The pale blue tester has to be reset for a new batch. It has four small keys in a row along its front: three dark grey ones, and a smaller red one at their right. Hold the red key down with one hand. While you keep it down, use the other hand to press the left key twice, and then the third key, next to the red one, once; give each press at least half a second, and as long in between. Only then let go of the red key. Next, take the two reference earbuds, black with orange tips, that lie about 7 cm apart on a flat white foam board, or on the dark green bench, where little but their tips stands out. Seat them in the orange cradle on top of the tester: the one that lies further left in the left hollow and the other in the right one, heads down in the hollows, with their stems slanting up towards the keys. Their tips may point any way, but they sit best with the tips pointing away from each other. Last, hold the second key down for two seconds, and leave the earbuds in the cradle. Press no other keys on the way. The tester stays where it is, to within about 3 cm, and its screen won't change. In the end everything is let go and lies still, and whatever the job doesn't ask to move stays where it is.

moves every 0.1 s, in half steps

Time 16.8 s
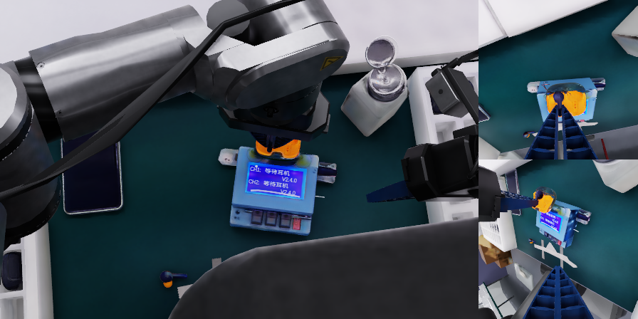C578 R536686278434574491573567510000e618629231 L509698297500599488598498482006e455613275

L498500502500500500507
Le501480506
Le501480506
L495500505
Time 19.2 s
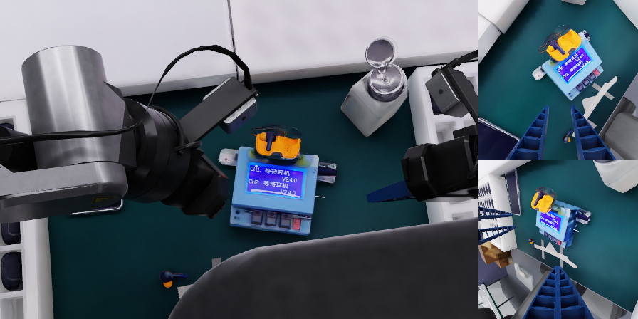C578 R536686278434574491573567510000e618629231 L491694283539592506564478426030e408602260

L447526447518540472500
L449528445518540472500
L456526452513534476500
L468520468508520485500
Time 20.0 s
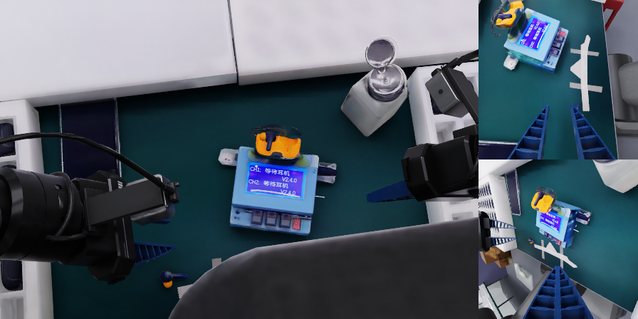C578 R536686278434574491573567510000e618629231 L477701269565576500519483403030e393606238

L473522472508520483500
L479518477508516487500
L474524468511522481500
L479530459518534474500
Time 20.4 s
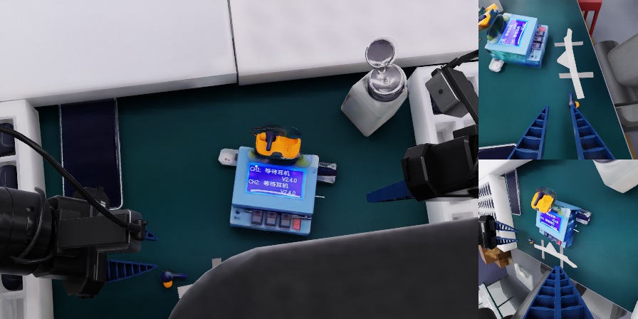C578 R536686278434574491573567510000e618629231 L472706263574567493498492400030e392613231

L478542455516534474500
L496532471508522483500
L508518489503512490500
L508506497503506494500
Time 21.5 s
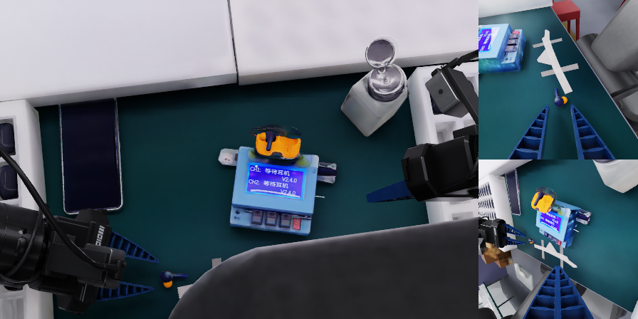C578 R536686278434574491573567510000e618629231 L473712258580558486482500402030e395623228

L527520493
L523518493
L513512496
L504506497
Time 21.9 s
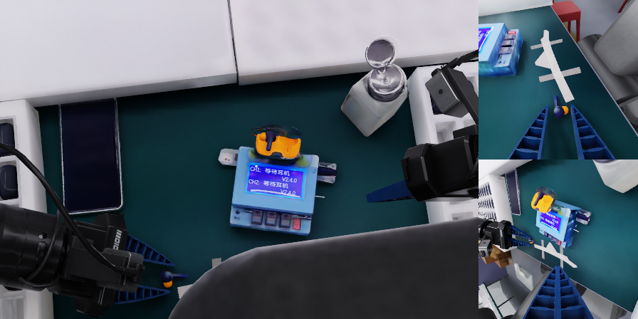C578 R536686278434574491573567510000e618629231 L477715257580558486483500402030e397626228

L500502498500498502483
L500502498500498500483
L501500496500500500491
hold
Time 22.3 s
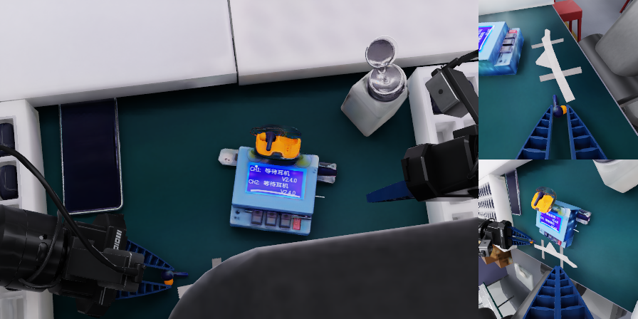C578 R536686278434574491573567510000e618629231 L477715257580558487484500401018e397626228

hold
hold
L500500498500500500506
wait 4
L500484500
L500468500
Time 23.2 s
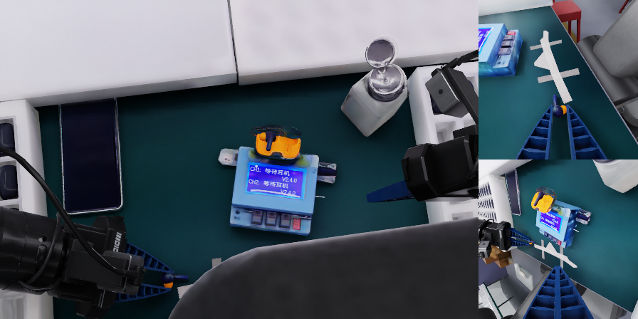C578 R536686278434574491573567510000e618629231 L477713256580558486484499401018e396624228

L497474504495496509500
L497486506490492517500
L496488501484484530500
L492490499479480540500
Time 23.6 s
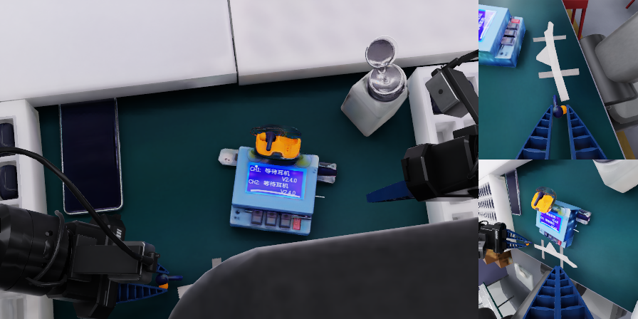C578 R536686278434574491573567510000e618629231 L475711255570570486496485401018e394617232

L496488501487490524500
L494488503484488528500
L488494496477482535500
L496490503486488526500
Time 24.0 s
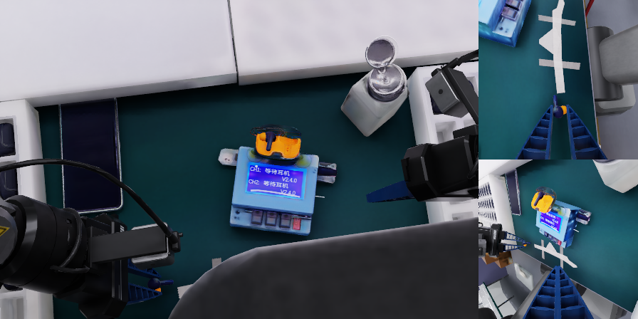C578 R536686278434574491573567510000e618629231 L473710255556581483512472405018e395609241

L494492501486488530500e516490534
L489494494474480541500e525498544
L494490499474480545500
L492492501474480545500
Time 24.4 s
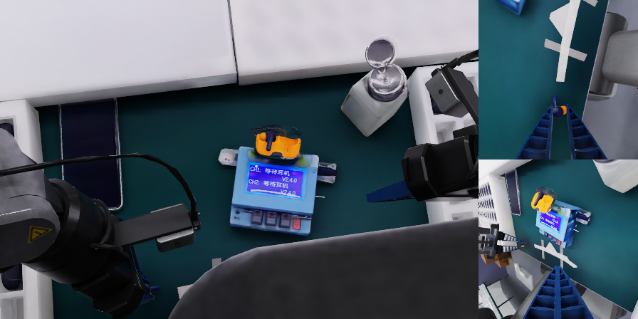C578 R536686278434574491573567510000e618629231 L470709252532591473537461415018e401608250

L490494497474480543500
L488496500474478545500
L490496499472478545500
L490496499472476545500e565522545
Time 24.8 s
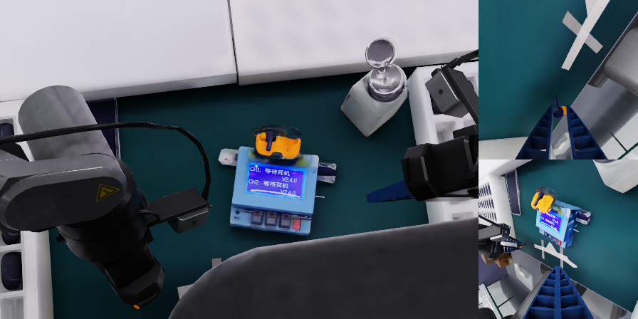C578 R536686278434574491573567510000e618629231 L467708250507589456563462433018e413610262

L488498498474476545500e567524539
L490498499472476545500
L492502499474478541500
L494506499477480539500
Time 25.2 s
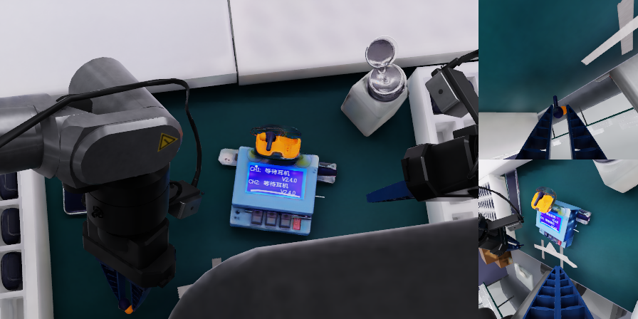C578 R536686278434574491573567510000e618629231 L464709248489578438584474452018e427616268

L498504500482486528500e564508522
L502504502490490515500e546496518
L497502508499496508500
L501500506
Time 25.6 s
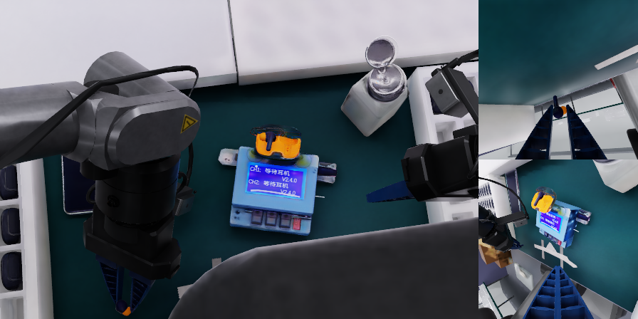C578 R536686278434574491573567510000e618629231 L464709248484572432589481459018e435617271

L505500505
L504500503
L504498503
L504498503
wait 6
L500508502
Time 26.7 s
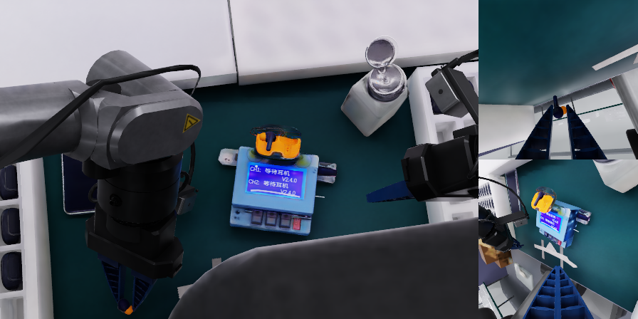C578 R536686278434574491573567510000e618629231 L464709249484572433589481459018e436617271

L500518502
L501518504502500502500
L501512506503500506500
L503508508505500507500
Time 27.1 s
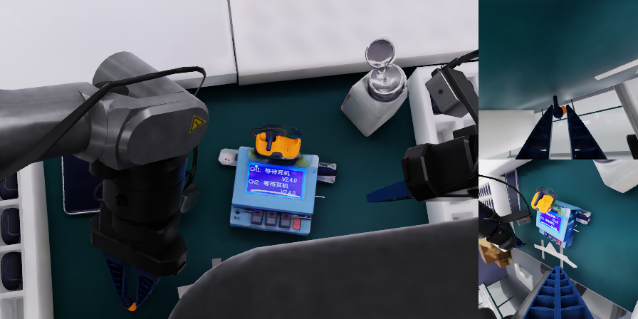C578 R536686278434574491573567510000e618629231 L465712250483573434590483459018e438618271

L503508510507500507500
L503512510511502506500
L501514510512502504500
L497514506514502504500
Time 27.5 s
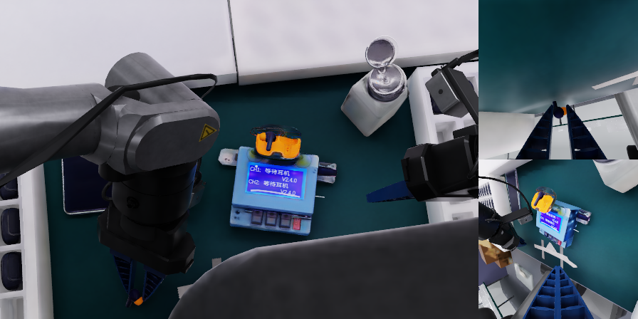C578 R536686278434574491573567510000e618629231 L467714252481577440590489458018e439617272

L495516505516504504500
L492510501508504503514
L494502499502502500511
L496500499500500500505
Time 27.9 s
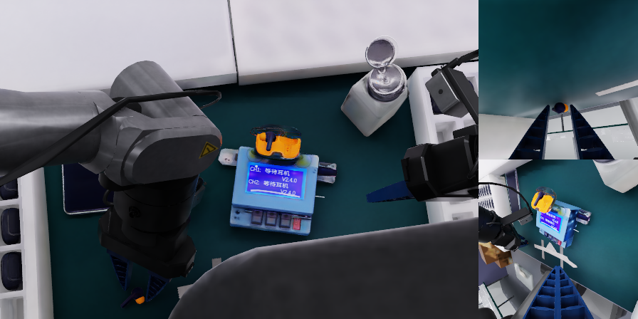C578 R536686278434574491573567510000e618629231 L466715252480580444590492456028e438616272

hold
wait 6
L501494504
L503488508
L508478519
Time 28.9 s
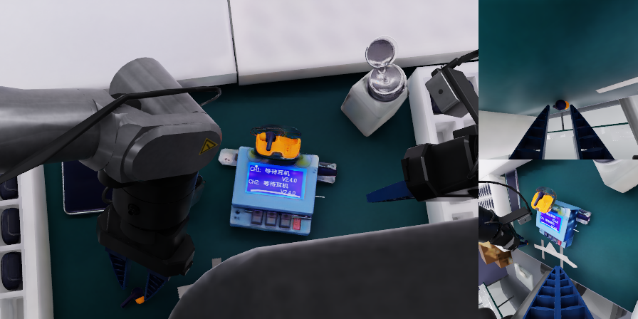C578 R536686278434574491573567510000e618629231 L466714253479580443590492456028e437615272

L509470523
L504476517511504491500
L499486504522506483500
L493488493532510474492
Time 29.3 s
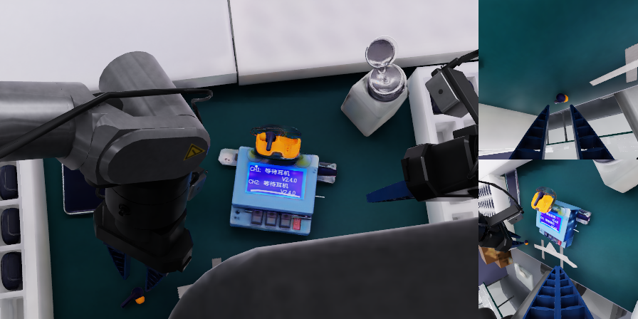C578 R536686278434574491573567510000e618629231 L467710255485587454588490453026e430609272

L487488488538514469492
L486488482538516469495
L487490478538514469500e391492427
L486492480538514469500e384512404
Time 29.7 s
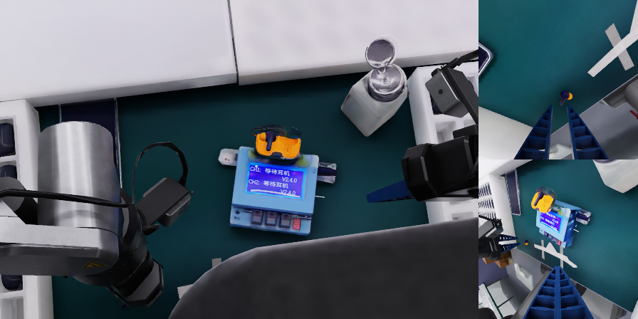C578 R536686278434574491573567510000e618629231 L463709254502599483579488439020e410601261

L489496474537512466500
L491496477537512466500
L486498472536512468500
L488502472534510470500e433502362
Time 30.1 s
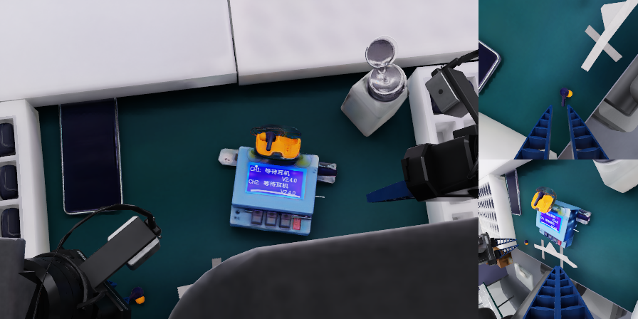C578 R536686278434574491573567510000e618629231 L462708251526596511568490428020e392601239

L488506470530508474500e451504366
L494508481519504480500
L495508489509502489500
L500502502507502495500
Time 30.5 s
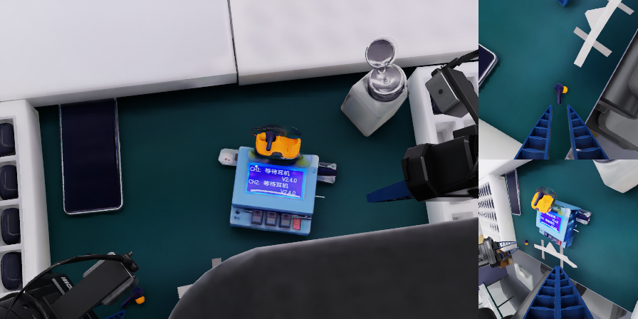C578 R536686278434574491573567510000e618629231 L461710248538590522564491424020e387602223

Le498504484
Le498504488
hold
hold
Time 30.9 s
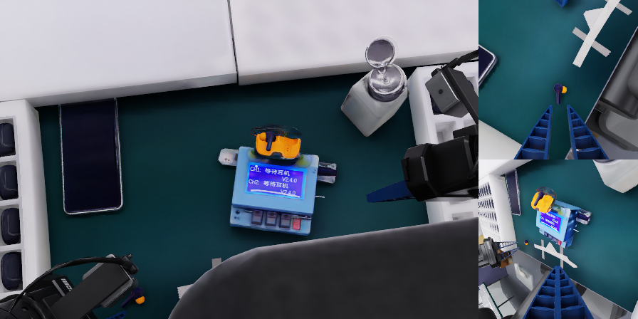C578 R536686278434574491573567510000e618629231 L461709248539589523564491424020e387603221

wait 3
L505514505
L509530509500504500500
L515530508
L513526506
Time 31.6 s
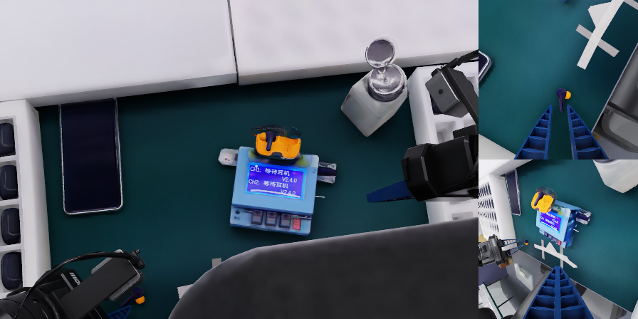C578 R536686278434574491573567510000e618629231 L462715250539589522563492423020e388607223

L510516503e506528489
L506508501e502520482
L504504499500498500480
L504502499500500500480
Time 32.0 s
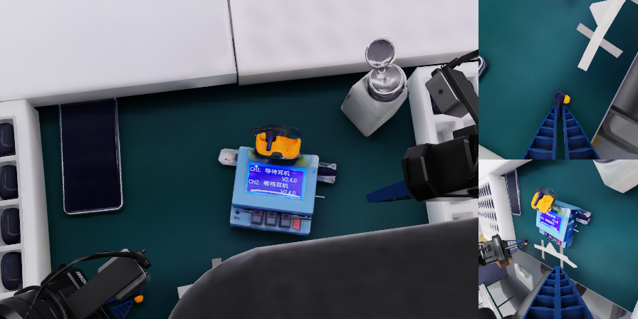C578 R536686278434574491573567510000e618629231 L463716250539589522563492423006e388610221

L504500501500500500492
hold
hold
L504498501
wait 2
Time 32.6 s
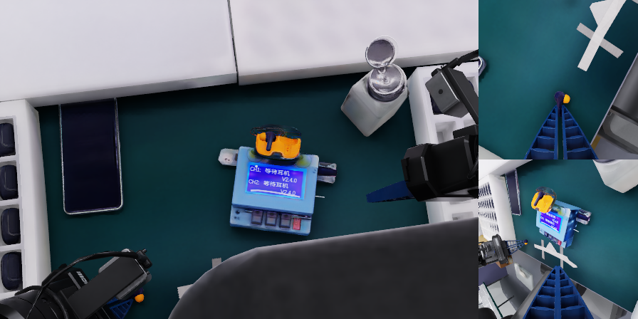C578 R536686278434574491573567510000e618629231 L463717250539590522563492423005e388610221

hold
hold
L500484500
L500468500
L512454516494492503496
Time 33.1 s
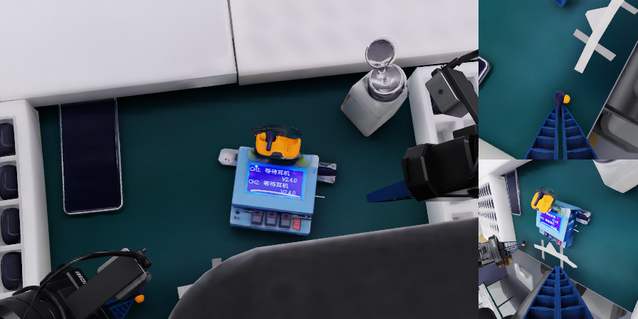C578 R536686278434574491573567510000e618629231 L464712250538590521564491424005e389609223

L528444530485482506496
L561438558483476508496
L581440577478472511496e559556607
L595444589478470511496e585566620
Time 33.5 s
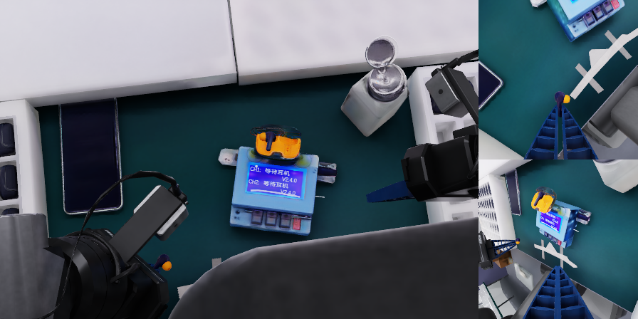C578 R536686278434574491573567510000e618629231 L476701261527596512579485441005e397614240

L595450593478468511496
L595458593478470511496
L594462595478468511496
L595470593476466513496
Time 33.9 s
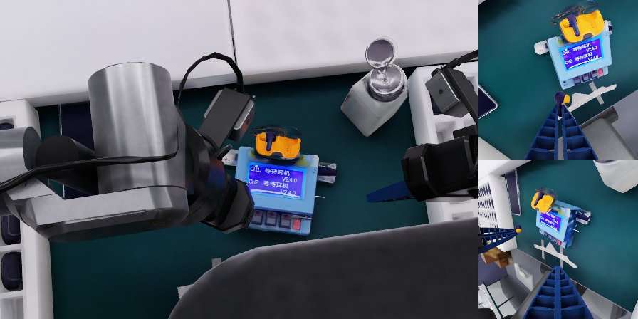C578 R536686278434574491573567510000e618629231 L495693279517599499592484465005e421619263

L595474591476468513496
L590486584478470511496
L583498577480470512496e637462544
L550514549485478508496e595466527
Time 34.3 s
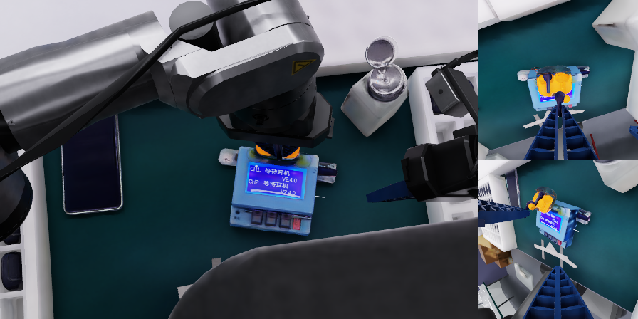C578 R536686278434574491573567510000e618629231 L513691294511598486598487487005e448615274

L522522531493488505496
L502518512496494503496
L501504504
L498500502
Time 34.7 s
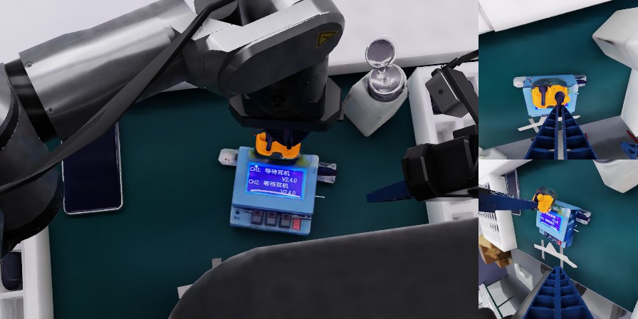C578 R536686278434574491573567510000e618629231 L515694297510598484599489491005e455614275

L498502502
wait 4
L498510500503504510496
L498518500504506517496
L502518498503504510496
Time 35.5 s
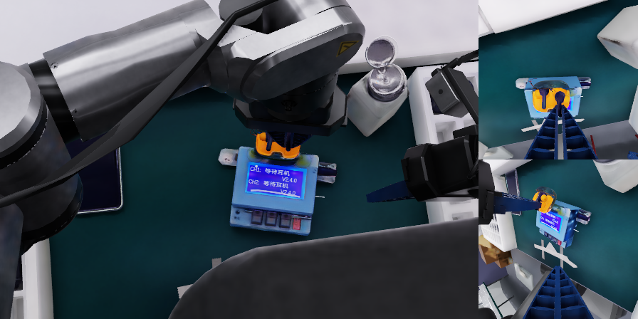C578 R536686278434574491573567510000e618629231 L514696296503599485599495489004e459613275

L498516502e511482506
L498512502e505476507
L493506507
L496502503502500502514
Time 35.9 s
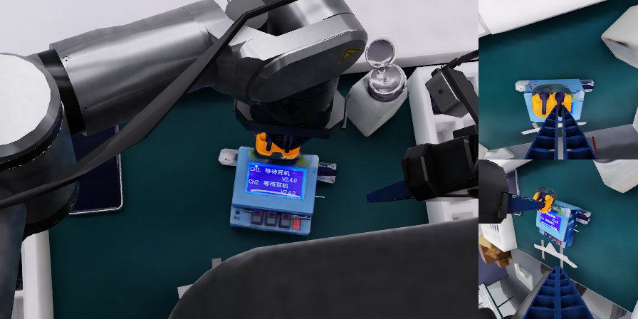C578 R536686278434574491573567510000e618629231 L514698296502599485599496489006e460611276

L500500502500500500507
Le503480504
Le503482504
L496500503
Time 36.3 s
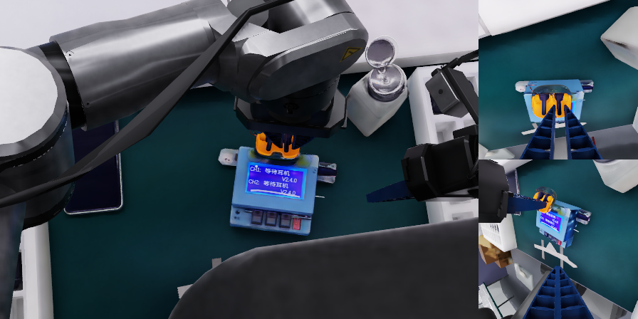C578 R536686278434574491573567510000e618629231 L514698297502599485599497488011e460609276

hold
hold
hold
hold
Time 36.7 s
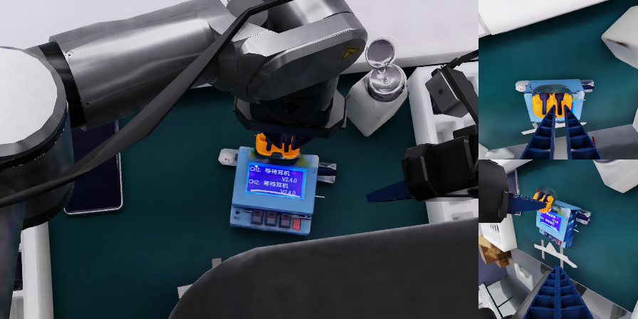C578 R536686278434574491573567510000e618629231 L514698297502599485599496489011e460609276

hold
hold
hold
L500494500
L500488502
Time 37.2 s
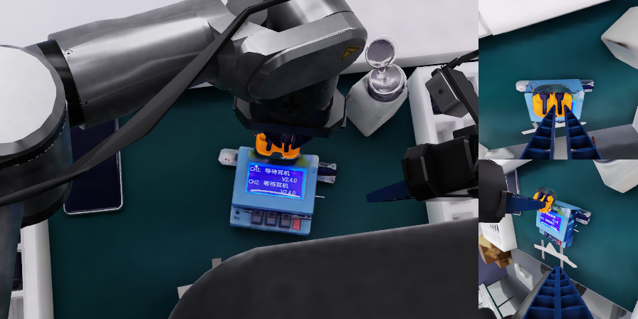C578 R536686278434574491573567510000e618629231 L514697297502599485599496489011e460608277

L500476502
Re511480509 L500464502e497460510
R484506498502504500500e507488507 L488452502501500494500e468448512
R469514494502506498500 L469448506501502490500
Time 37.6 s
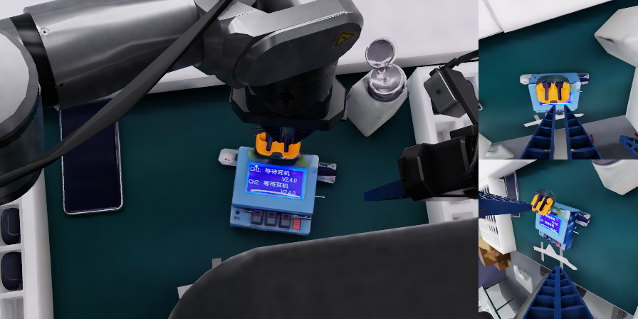C578 R535687278434575493574566509000e618629231 L512690297505599485599493489011e454601278

R423532486506512503500 L441448504498500484540
R389548483510520503500 L423446502497500477540
R384556477509520505500 L407454504497500477534e372466475
R394560476507518505500 L407460500497500477515e384472465
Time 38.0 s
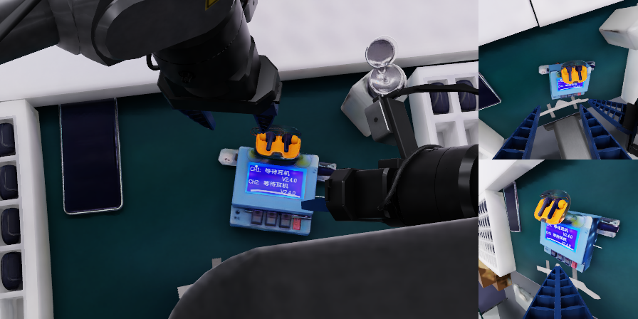C578 R516698277435575509576565504000e609639227 L496679298520596483597478488056e432595275

R432552479503512504500 L409468502498498482505
R462538483501506504500 L417472501498498482500
R489522494e481514477 L444482499498500486500
R493506493e490508487 L464490499499498492500
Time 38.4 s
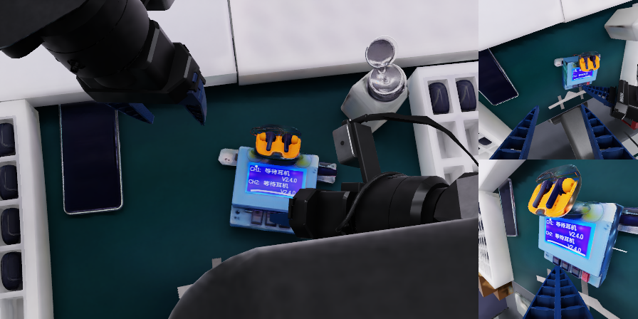C578 R509705275434574513575566502000e602646221 L482674298531594482594467488059e416593268

L486496498
L496498499
hold
hold
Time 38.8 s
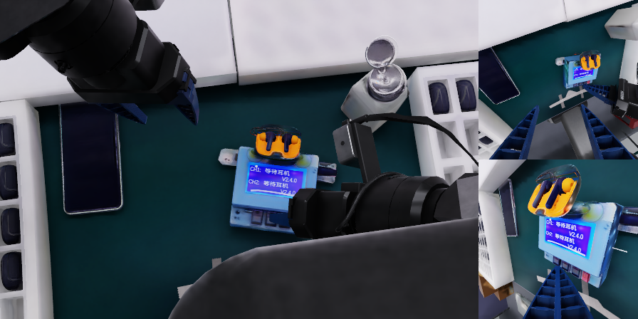C578 R509705275434574513575566501000e601646221 L480674298531593482593466489059e415593267

R500512500
R500524498
R499524496
R497516496
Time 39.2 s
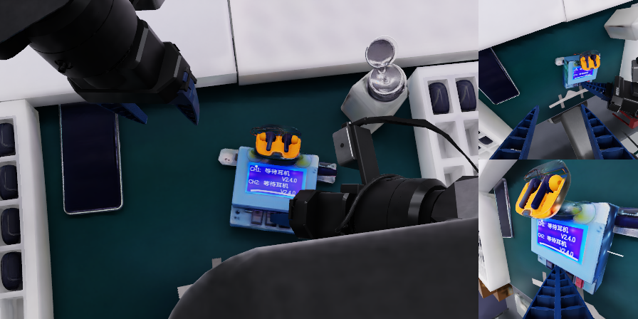C578 R509708275434574513575566501000e601646221 L480674298532593482593466489059e415593267

R496506497
R498502498
R498502498
R499502496
R499502496
R498502498
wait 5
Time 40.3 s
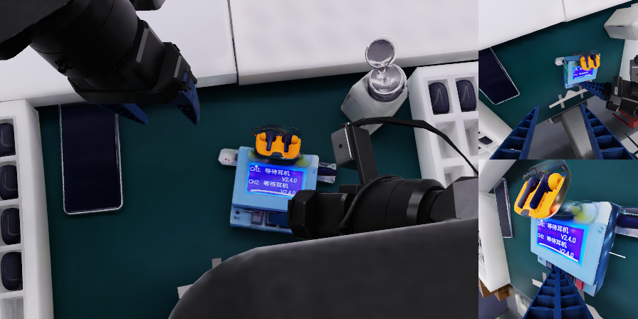C578 R509709275434574513574567501000e601646221 L480674298532593482593466489059e415593267

hold
hold
hold
hold
